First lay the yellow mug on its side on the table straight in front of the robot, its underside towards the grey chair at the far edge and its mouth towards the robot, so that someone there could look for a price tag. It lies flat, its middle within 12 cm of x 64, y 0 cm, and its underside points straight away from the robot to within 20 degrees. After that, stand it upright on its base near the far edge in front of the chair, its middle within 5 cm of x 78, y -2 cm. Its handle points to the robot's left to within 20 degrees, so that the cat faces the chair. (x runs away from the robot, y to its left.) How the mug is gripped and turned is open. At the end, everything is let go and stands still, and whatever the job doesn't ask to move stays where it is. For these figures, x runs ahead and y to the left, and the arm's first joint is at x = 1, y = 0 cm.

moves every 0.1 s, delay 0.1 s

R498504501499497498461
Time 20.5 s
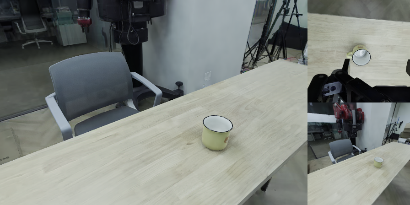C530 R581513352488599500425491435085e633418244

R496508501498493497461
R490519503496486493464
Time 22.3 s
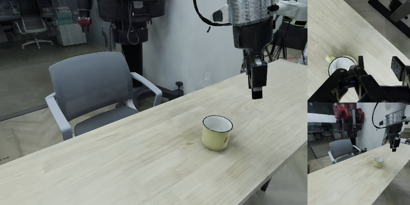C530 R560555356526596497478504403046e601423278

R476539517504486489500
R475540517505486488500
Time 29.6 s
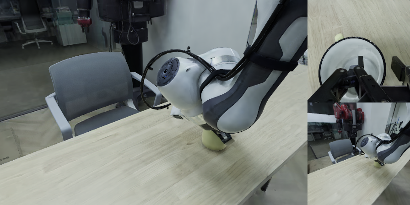C530 R556602373558575531529517406045e565458297

R501499500500500500460
R500499500500500500466
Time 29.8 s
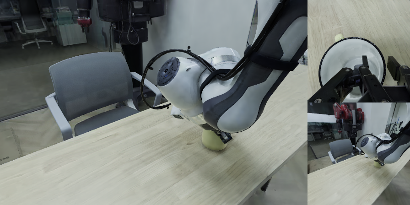C530 R556602372558575531529517406029e565458297

R500500500500500500476
R500500500500500500485
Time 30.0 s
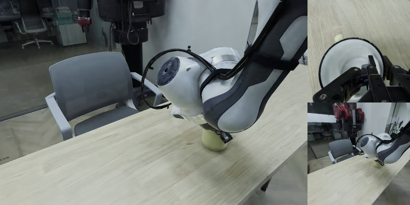C530 R556601372558575531529517406015e565458297

R501501499500500500488
R501501499500500500488
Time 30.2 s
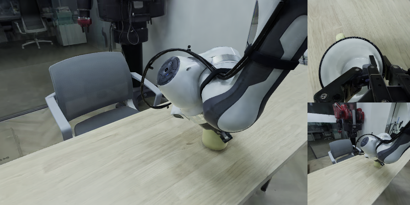C530 R556601373558575531529517406012e566458297

R501501499500500500488
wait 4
R500491499499502501490
R499481500498503502490
R497473500496506506490
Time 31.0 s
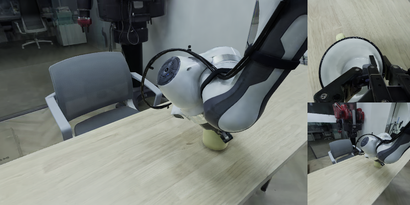C530 R556601372558575531529517406012e566457297

R494466500494510509490
R491462500491514512490
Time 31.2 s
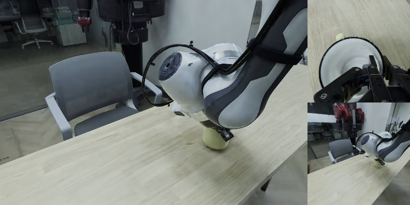C530 R556599372557577529527516405012e568455298

R490462500489516514490
R489465499488518515490
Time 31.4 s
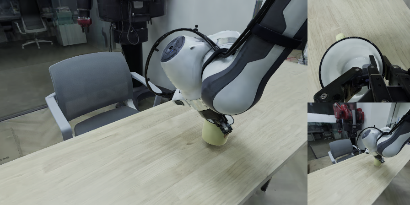C530 R555596372554581524522514403012e570453298

R487468499487519515490
R484472499487519515490
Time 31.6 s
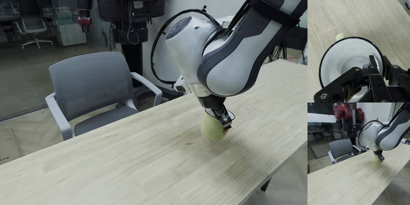C530 R554591372548587513510509401012e576449300

R480476500487519515490
R476479501487520515490
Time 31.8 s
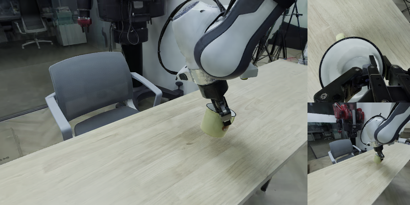C530 R553588372543590505503504400012e579447301

R474482502487520515490
R472485503487520515490
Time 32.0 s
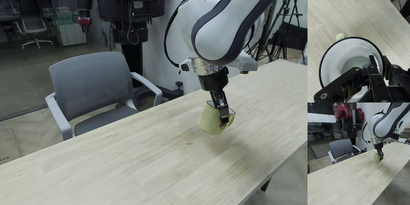C530 R551585372534594494490497401012e583446303

R472487503487520515490
R471490504487520516490
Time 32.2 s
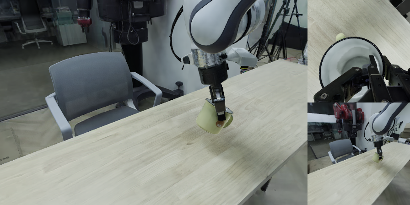C530 R548583371526596485481490402012e585446304

R470493505487520516490
R470496506487520516490
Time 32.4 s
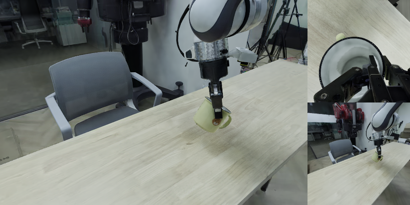C530 R546582371517596478472483405012e588446306

R469497506487520516490
R468498507487520516490
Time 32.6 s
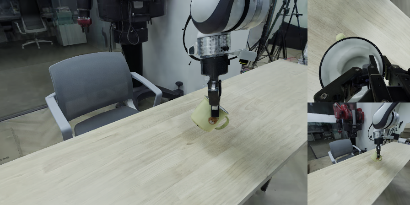C530 R543581371507596472464476410012e590447308

R468498507487520516490
R468497508487521516490
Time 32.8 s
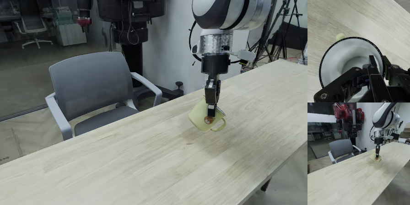C530 R541581371499595468459471414012e591448310

R468497508488521516490
R468496508488521517490
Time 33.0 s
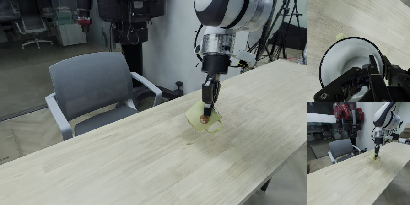C530 R537581372487592463451461422012e594449312

R467495508488521517490
R467495509489521517490
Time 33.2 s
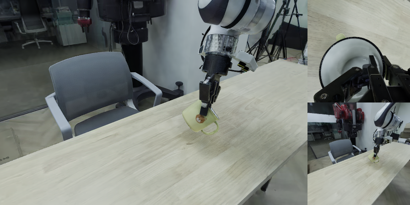C530 R534581372476589460446454430012e596450314

R468496511489522517490
R468497512490522517490
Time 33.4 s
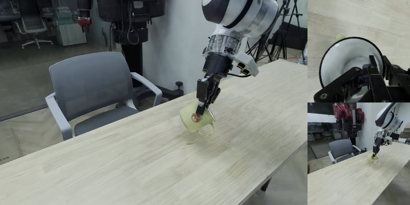C530 R532580372468585459443448436012e597451315

R469499513491523517490
R470502512492523517490
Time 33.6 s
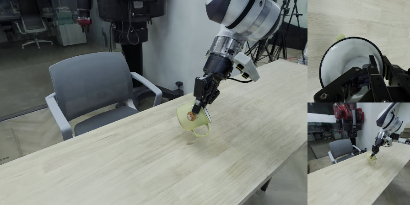C530 R528579373455579458441439448012e600452317

R471503511493523517490
R473505510493523517490
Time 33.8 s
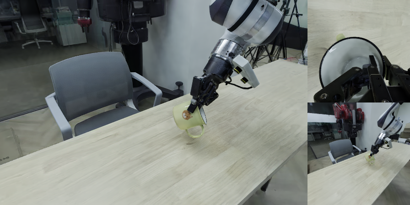C530 R526580373448575460440434455012e601453318

R474506510493523517490
R476508510493524517490
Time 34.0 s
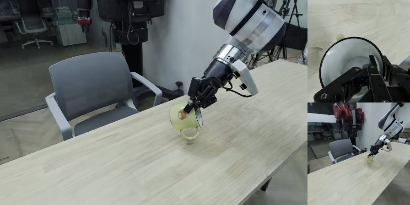C530 R523580374438570464441428464012e603454319

R478509511493524517490
R480510511493524517490
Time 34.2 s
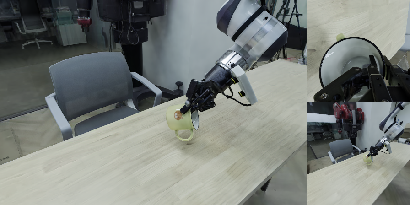C530 R519582374427562470444421475012e606456321

R482511511494524517490
R483511512494524517490
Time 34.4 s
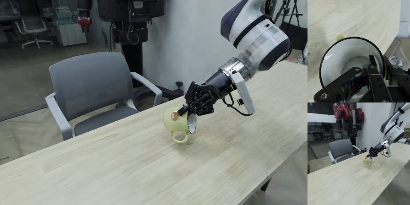C530 R517584375420555477447416484012e609458323

R484512512494524518490
R486512512495524518490
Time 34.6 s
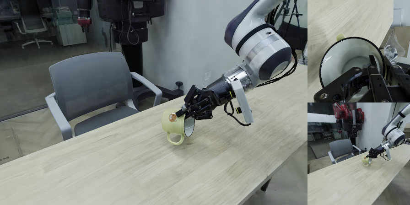C530 R515585375414548484453412492012e611461325

R488512513495523517490
R491509513497518513490
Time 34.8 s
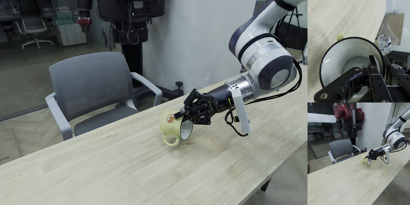C530 R514587375409540493460408500012e614464327

R492508513497516511490
R492506513498514510490
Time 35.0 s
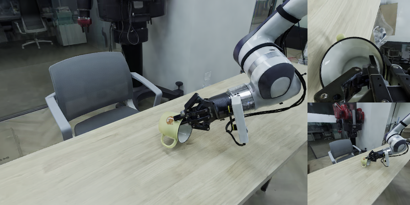C530 R514589375407536498464407504012e617467328

R491504513498513510490
R492504511498511509490
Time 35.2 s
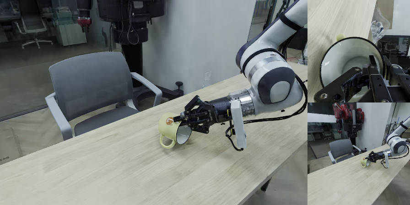C530 R513590376405532503468406507012e618470329

R493505511499510508490
R494502511499508507490
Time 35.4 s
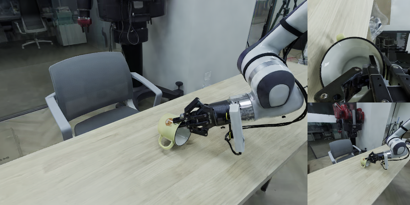C530 R513592376405530508471405509012e620472330

R494499511500506506490
R494497512500505505490
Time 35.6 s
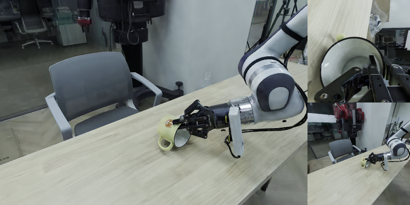C530 R513593376405529509472405510012e620473330

R494495512500504505490
R494495512500504505490
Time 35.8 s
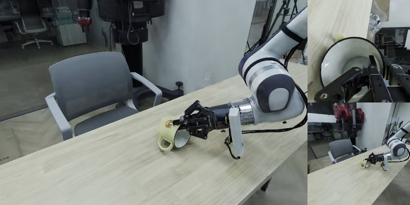C530 R513593376405529510472404510012e621474331

R494495512500504505490
R495497511500503504490
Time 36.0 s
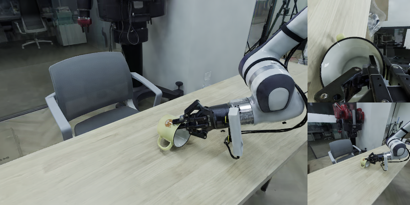C530 R512592376404527511474404511012e621474331

R497500509500502503490
R498501505
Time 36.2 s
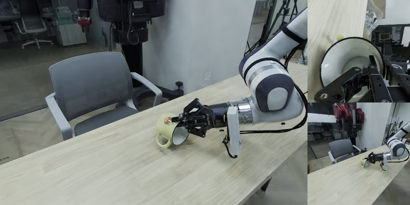C530 R512592377404526512476404511012e621474331

R499502502
hold
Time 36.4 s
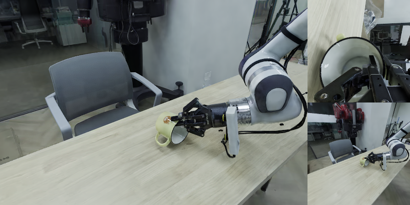C530 R511592379404524513477403511012e621476331

hold
hold
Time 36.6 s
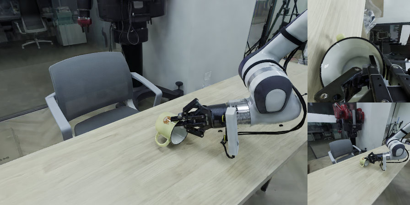C530 R511592379404524513478403512012e621476331

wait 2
R501502499
R501505499
R501506499
R500509499
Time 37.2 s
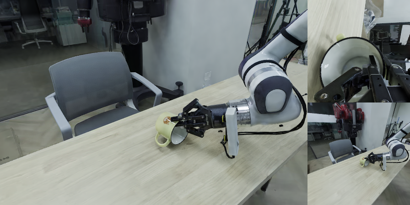C530 R511592379404524513478403512012e621476331

R500511499
R499510499
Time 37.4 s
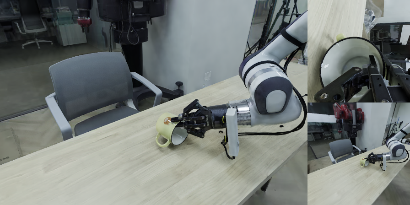C530 R512593379404524513477403512012e621477331

R498511499
R498511499
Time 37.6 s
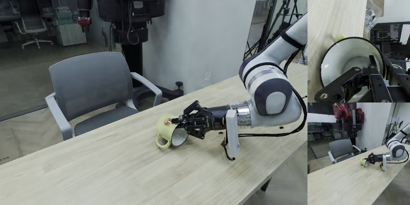C530 R512594379404524514478403512012e621478332

R498510499
R498511499
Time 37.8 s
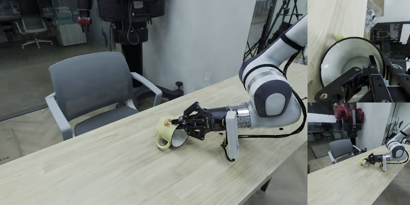C530 R512595379404524514478403512012e621479332

R497512499
R498512499
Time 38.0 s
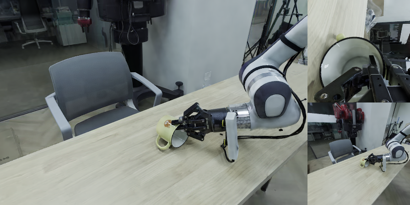C530 R512596379404523514478403512012e621479332

R498515498
R499518497
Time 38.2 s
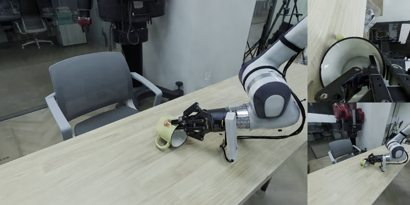C530 R512596379404523514479403512012e621480332

R500500500500500500490
R500500500
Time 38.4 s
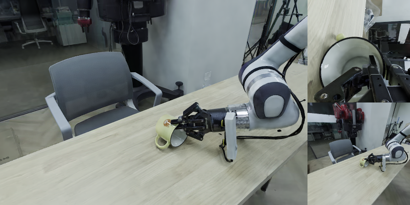C530 R512596380404522514480403512012e621480332

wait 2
R500502500
R500503499
R500503499500500500534
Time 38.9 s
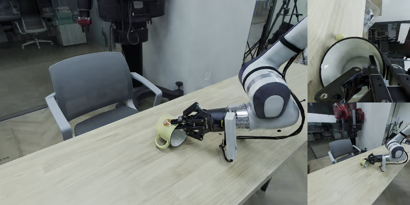C530 R512596380403522514480403512012e621480332

R500503499500500500534
R500503499500500500533
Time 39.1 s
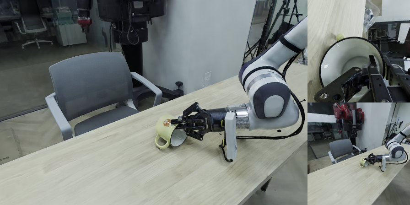C530 R511595380403521515480403511017e621480332

R501506498499500499524
R502507498499500498515
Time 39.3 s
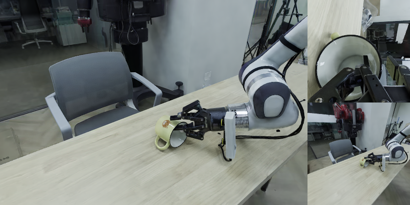C530 R511594380403520515481402511035e621480332

R502507498499500498506
R502507498
